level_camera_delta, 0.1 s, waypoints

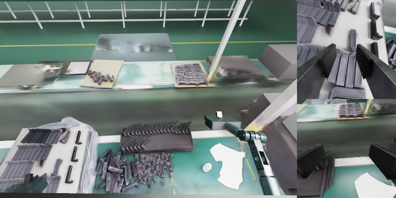R 406 734 494, -1 65 76, 100 1 1, 80. L -551 824 179, -8 76 64, 98 -7 21, 34. Base. Camera 1003, 1 75 66, 100 -1 0

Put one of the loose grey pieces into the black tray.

R500500500500500500500 L500500500499500500499 B498528530
